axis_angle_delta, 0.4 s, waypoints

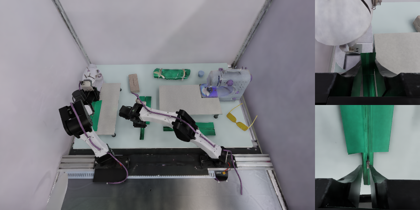R 218 141 37, 37 -3 -93, -5 -100 2, 16. L 448 460 87, 96 -3 -29, -2 -100 2, 25. Camera -183 19 958, 51 2 -86, 0 -100 -2

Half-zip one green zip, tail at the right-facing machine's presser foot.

right rotation: 0.07 0.94 -0.33 0.6; gripper: 1.6
left position: 0.1 0.5 0.0; rotation: 0.48 0.44 -0.76 1.3; gripper: 1.3
